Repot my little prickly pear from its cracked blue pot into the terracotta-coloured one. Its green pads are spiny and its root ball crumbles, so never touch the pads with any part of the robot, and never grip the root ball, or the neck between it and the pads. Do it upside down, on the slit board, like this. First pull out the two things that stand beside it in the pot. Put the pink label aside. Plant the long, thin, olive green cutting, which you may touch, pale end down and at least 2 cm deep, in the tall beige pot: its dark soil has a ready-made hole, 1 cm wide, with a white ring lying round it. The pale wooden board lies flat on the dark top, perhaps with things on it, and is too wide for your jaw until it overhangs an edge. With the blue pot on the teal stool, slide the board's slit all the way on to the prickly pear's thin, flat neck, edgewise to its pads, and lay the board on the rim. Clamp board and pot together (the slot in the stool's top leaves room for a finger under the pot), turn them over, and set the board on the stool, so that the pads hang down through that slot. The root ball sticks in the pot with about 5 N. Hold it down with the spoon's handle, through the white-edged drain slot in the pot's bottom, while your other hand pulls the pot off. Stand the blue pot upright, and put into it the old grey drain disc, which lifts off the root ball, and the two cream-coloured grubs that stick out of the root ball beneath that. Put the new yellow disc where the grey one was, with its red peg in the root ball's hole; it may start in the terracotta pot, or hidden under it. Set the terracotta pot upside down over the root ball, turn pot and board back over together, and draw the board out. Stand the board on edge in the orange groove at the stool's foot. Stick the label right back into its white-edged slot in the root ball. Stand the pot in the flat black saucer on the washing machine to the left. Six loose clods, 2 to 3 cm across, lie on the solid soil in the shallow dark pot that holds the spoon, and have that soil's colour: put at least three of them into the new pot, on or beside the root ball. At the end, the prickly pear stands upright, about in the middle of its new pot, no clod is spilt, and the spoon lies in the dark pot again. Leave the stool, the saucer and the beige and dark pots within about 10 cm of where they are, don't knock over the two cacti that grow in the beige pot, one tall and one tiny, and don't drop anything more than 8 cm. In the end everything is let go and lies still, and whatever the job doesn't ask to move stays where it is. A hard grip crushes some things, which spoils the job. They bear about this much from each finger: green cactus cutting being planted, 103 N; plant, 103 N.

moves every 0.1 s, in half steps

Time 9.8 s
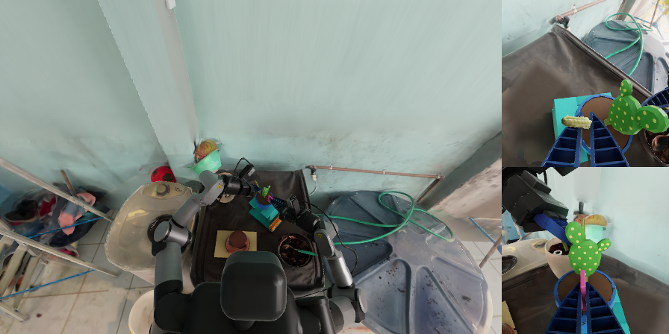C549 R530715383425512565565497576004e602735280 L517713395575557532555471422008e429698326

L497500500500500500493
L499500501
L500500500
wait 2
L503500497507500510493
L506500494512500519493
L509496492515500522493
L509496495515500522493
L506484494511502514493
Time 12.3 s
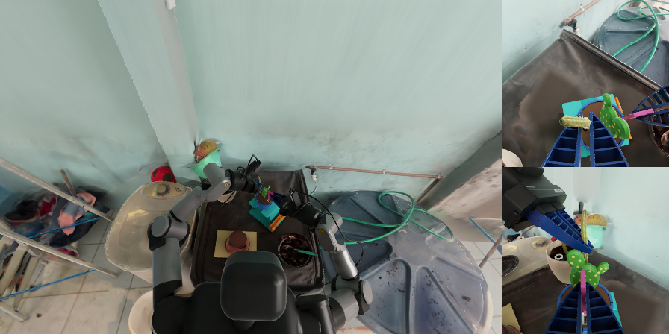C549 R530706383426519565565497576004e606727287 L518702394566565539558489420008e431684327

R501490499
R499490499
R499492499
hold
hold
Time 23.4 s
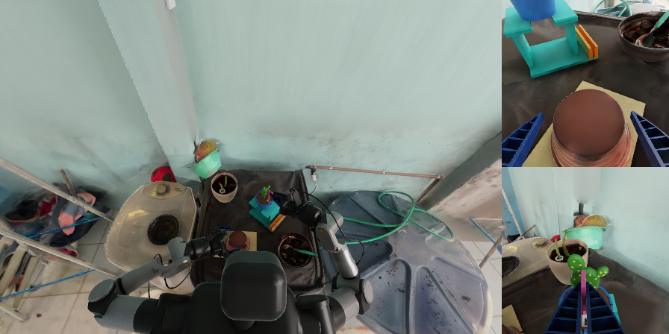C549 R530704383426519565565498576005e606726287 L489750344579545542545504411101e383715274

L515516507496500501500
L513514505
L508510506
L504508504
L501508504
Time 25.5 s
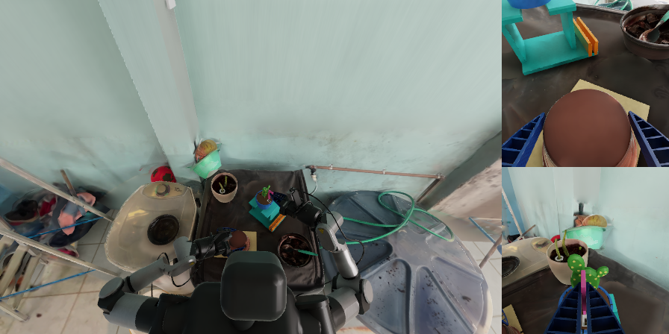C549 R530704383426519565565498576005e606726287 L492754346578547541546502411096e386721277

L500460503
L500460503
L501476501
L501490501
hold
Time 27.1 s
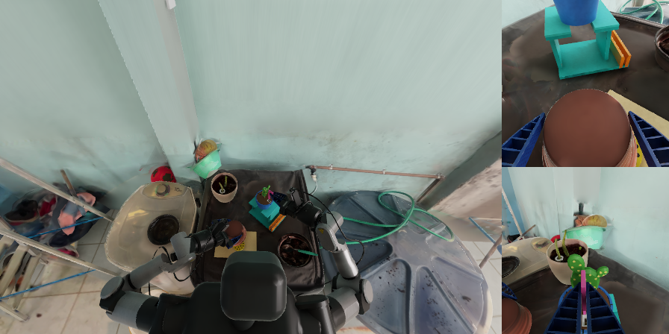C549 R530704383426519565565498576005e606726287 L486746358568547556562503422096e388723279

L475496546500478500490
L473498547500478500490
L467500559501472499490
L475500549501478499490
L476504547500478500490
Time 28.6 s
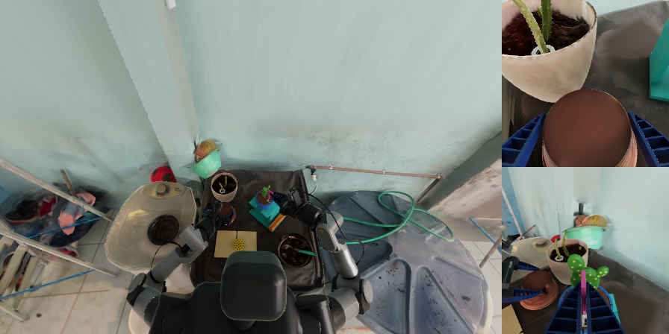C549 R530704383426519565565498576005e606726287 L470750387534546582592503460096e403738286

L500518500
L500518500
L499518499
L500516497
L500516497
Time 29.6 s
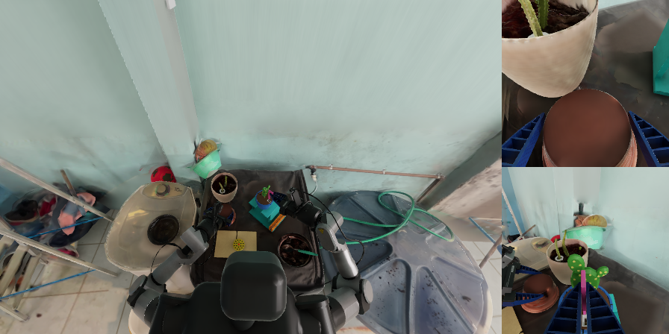C549 R530704383426519565565498576005e606726287 L470754387534546582592503460096e403739284

L501504499
L501504499
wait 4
L500502500499500501514
L500502500499500501508
L500500500500500500506
L500498500
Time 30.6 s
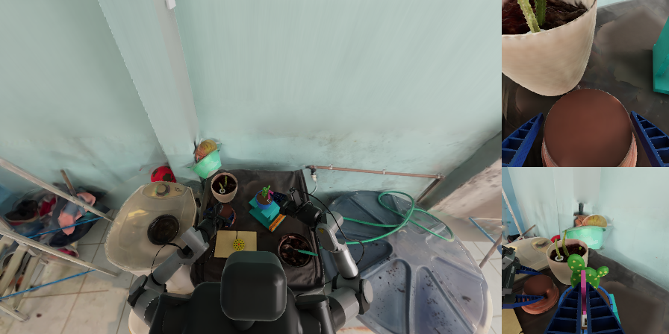C549 R530704383426519565565498576005e606726287 L470755387534547581592503460101e403739284

hold
hold
L503460494501506499500
L507422487504512496500
L513430473507524490500
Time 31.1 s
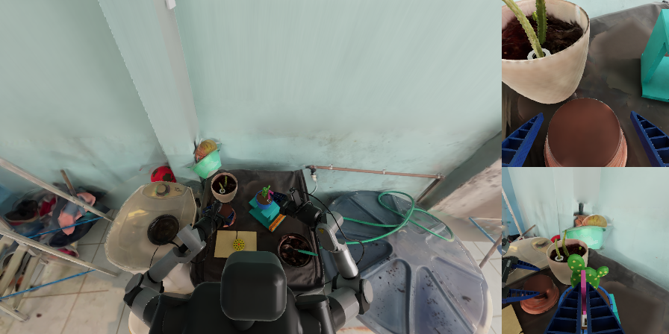C549 R530704383426519565565498576005e606726287 L472746384542544579588501453101e399735285

L521470458506532486500
L516494447503532483460
L516496441502530482460
L512496437499528482460
L513496432498530480460
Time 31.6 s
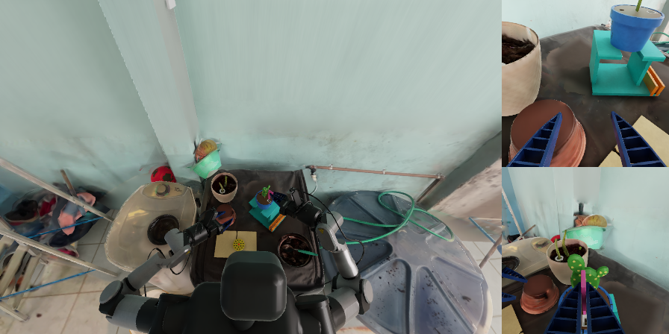C549 R530704383426519565565498576005e606726287 L478741369571532563569489428049e387723275

L504502460497516489464
L500504462495510489480
L512494439496520482493
L506500445495516486500
L507492438493516479500e517562437
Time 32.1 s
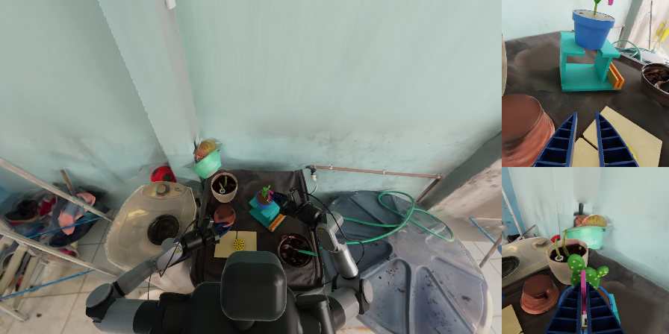C549 R530704383426519565565498576005e606726287 L480741356583524551555480419021e383717269

L503490434492514477500
L502492438492510480500
L503492436491508479500
L503494431489508477500
L500496428489508477500
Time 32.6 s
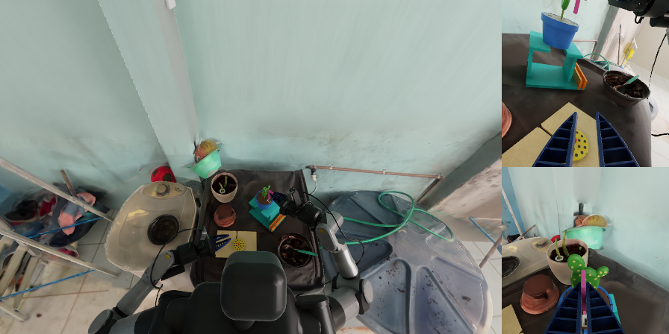C549 R530704383426519565565498576005e606726287 L481739339591510540541464416021e388728252

L500498459493504487500
L498498458493500487500
L497494439491502481500
L498500428486502477500
L495500431485498476500e546510415
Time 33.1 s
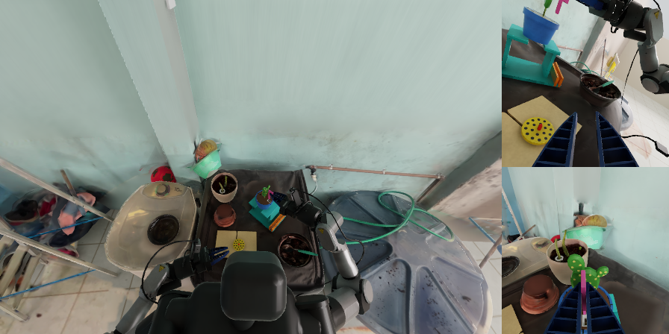C549 R530704383426519565565498576005e606726287 L481738324593498538532451419021e395731236

L493502429482496475500
L493502440486496480500
L492506439484494480500
L490508435479490475500
L491508450485492481500
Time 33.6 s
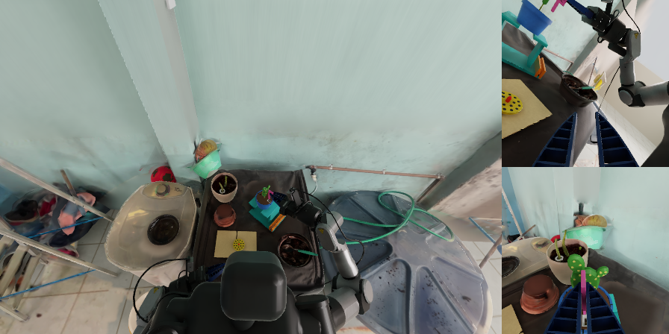C549 R530704383426519565565498576005e606726287 L479739307589486543524435428021e407728216

L490512452482490481500
L486518442478488477500
L486526439472484474500
L486528447474482475500e565462444
L486530453472480477500
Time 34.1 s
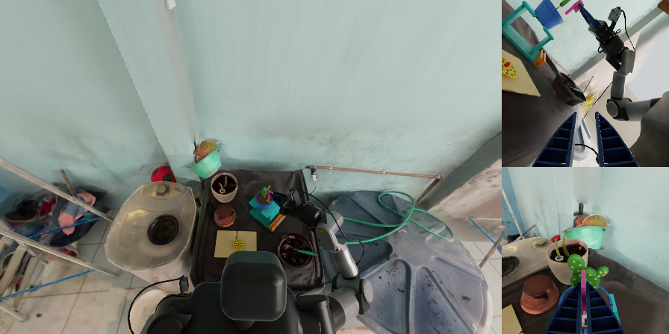C549 R530704383426519565565498576005e606726287 L476743294579478557517418445021e420720202

L484534460474480478500
L487538466472480479500
L487540471471478481500
L488544478472478482500
L488548484472478485500
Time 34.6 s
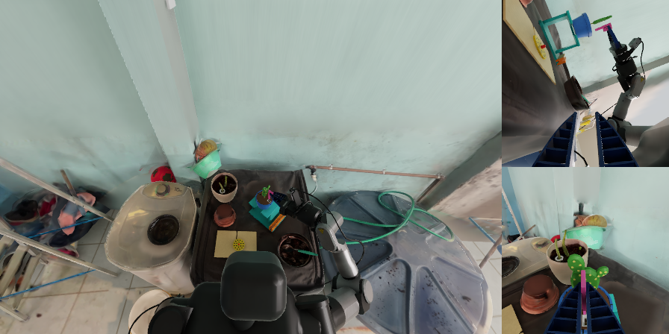C549 R530704383426519565565498576005e606726287 L473753287563482576510405470021e431713195

L489548491472478488500
L492544497473482489500
L494536500480486491500
L494528503486488494500
L494524503489490497500e499496499
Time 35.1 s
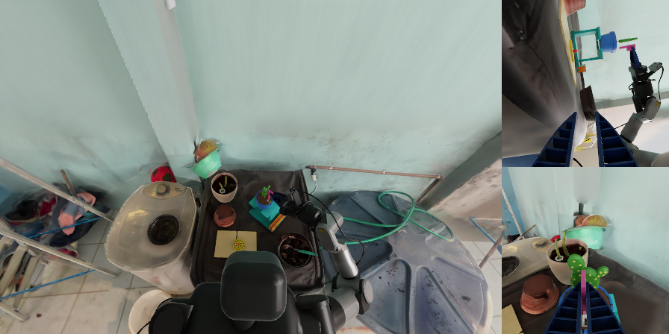C549 R530704383426519565565498576005e606726287 L471762287550492586505401488021e437712194

L497520503490492498500e492496500
L500516500490496498500
L499512501493496498500
L499510501494496497500
L499510501494496497500
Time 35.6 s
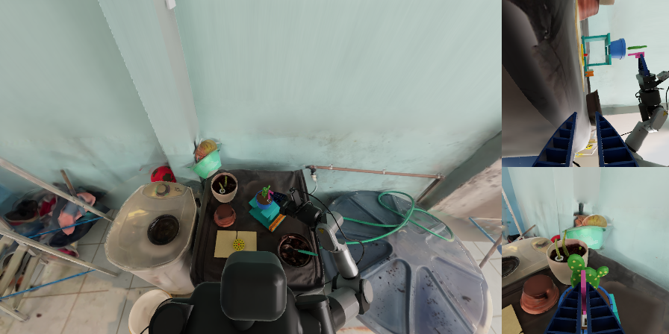C549 R530704383426519565565498576005e606726287 L470766287546497588504400494021e437711194

L499512501493496498500
L499512501493496498500
L499506501e490500501
Le489500503
hold
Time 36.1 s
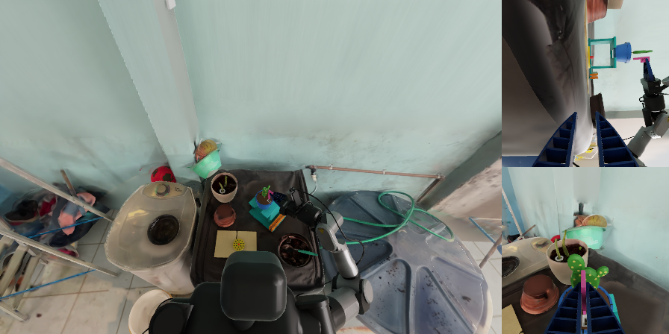C549 R530704383426519565565498576005e606727286 L470768287544500590503400498021e436710193

hold
hold
R526500487508502506507
R553498472515506513500
R567504469515508519500
R569504471515508522500
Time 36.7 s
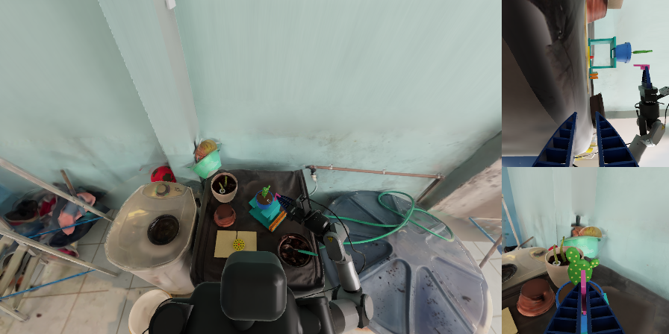C549 R539704377427505568568495574005e605734275 L470768287544500590503400498021e436710193

R571504474514510523500
R566504476511510520500
R568504482511508523500
R574504482511508526500
R565506488506508524500
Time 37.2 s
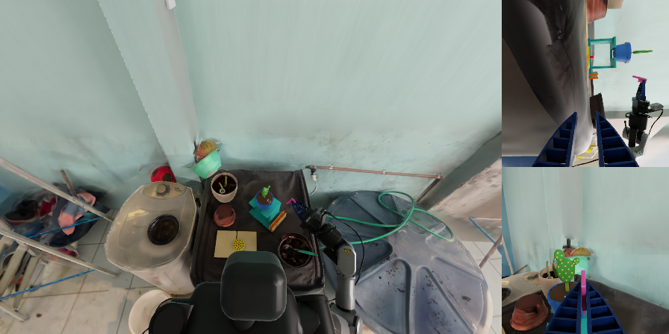C549 R556703372432483571573501569005e595744263 L470768287544500590503400498021e436710193

R563506490506506524500
R570506492508506528500
R558508497504506524500
R558510503501506527500
R566510506502506534500
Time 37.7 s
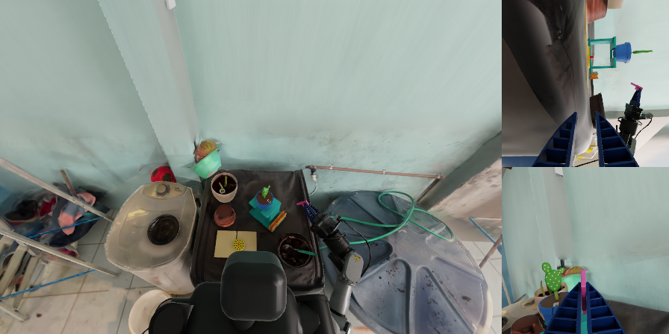C549 R571704370442464573574515566005e587749261 L470768287544500590503400498021e436710193

R548510507502504523500
R541510511498504524500
R552510520495504532500
R557518528491504537500
R551518534488504536500
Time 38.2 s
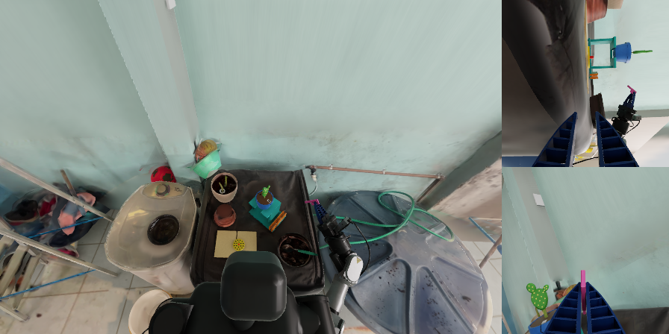C549 R583708375456454577569537562005e583751264 L470768287544500590503400498021e436710193

R542520535484504535500e501500501
R534522536481504532500e507498496
R522526537478502529500
R519526537477502531500
R513526537474504528500
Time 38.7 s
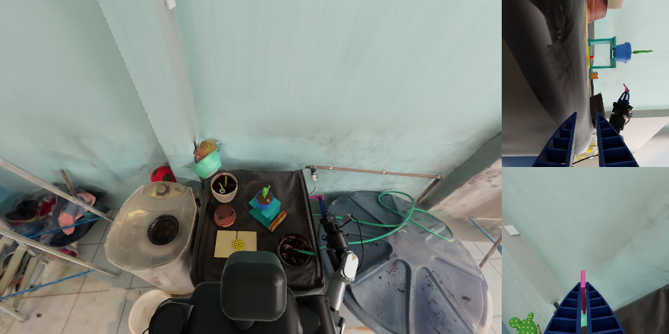C549 R592713385472458587555567550005e584750264 L470768287544500590503400498021e436710193

R510526534474504525500
R503526530474502522500
R501528530473502523500
R495526527471504522500
R492528524471504519500
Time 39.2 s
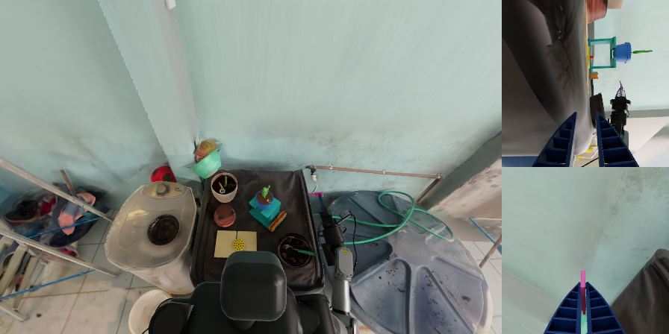C549 R594719393484476596537589528005e595743260 L470768287544500590503400498021e436710193

R488530519470502518500
R488532519470502518500
R484534515468502516500
R483536514467502515500
R483536511466502513500
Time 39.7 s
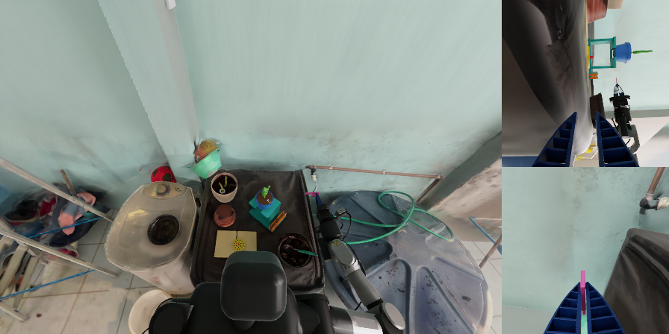C549 R592726398491502600519598500005e619714263 L470768287544500590503400498021e436710193

R484532509467504515500
R484526507470504515500
R484524504470504515500
R486524502468506516500
R487522501470508515500
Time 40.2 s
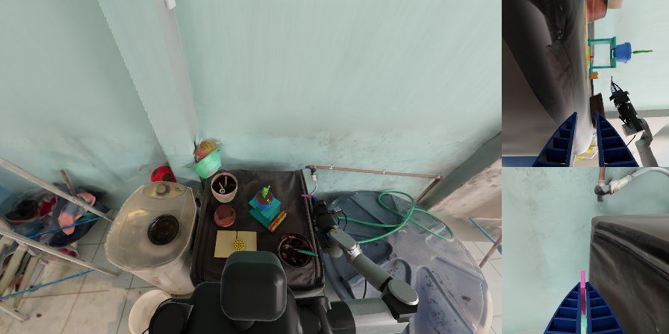C549 R589734399494530595501595470005e624692273 L470768287544500590503400498021e436710193

R484520498470508515500
R483520497470506515500
R485518495470506515500
R489518494469510513500
R488518490469510513500
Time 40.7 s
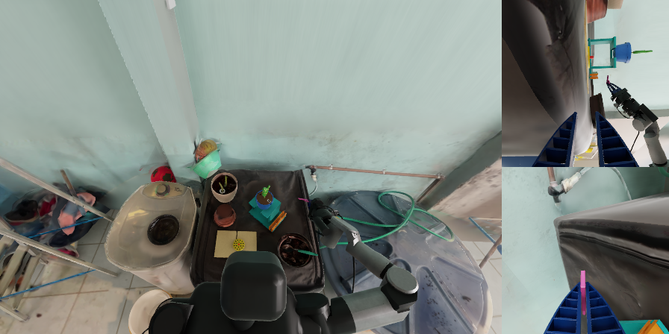C549 R585742396494557582485581443005e622682281 L470768287544500590503400498021e436710193

R485518490470510515500
R485522487470510515500
R483522485469510513500
R483522483469510513500
R482522478470510512500
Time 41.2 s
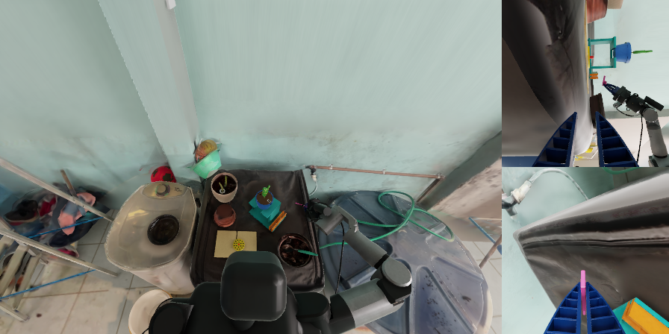C549 R582748391493578563469558424005e619683288 L470768287544500590503400498021e436710193

R482524475469510510500
R481524474467510512500
R482524473469512513500
R482524470467512512500
R482524467466512510500
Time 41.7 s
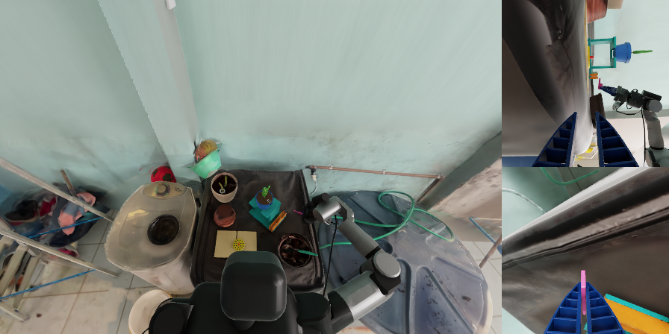C549 R577755382489592537456529415005e615686295 L470768287544500590503400498021e436710193

R481524466469512510500
R483524464469512510500
R485524464472510508500
R488516476480508505500
R491518484486504502500
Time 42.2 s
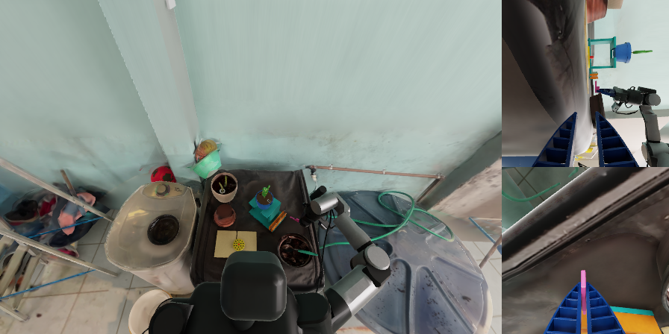C549 R574760375485598516447505415005e611689301 L470768287544500590503400498021e436710193

R496522490491502503500
R496522490493502501500
R497516491494502503500
R496514496
R500516497
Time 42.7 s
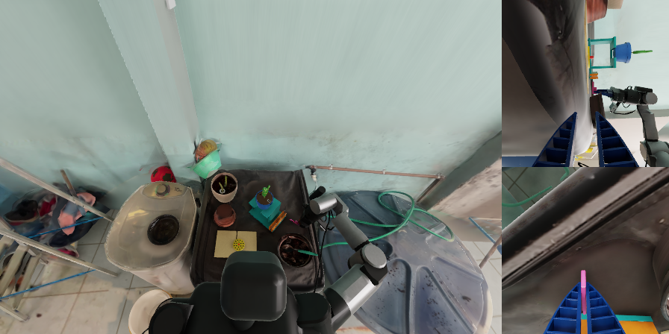C549 R573764373483598511446501416005e610691303 L470768287544500590503400498021e436710193

R499518499
R500518500
R500512500
R501508499
R501506499
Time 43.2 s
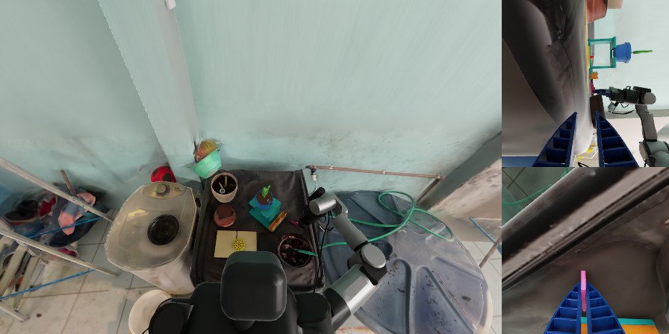C549 R573766373483598512446501416005e610692303 L470768287544500590503400498021e436710193

R501506499
R501506499
R501506499
R501506499
R501506499
R503506497
R503506497
R501504499
R501504499
R503506497
R503506497499500499529
R501504499499500499529
R499502499499500499518
hold
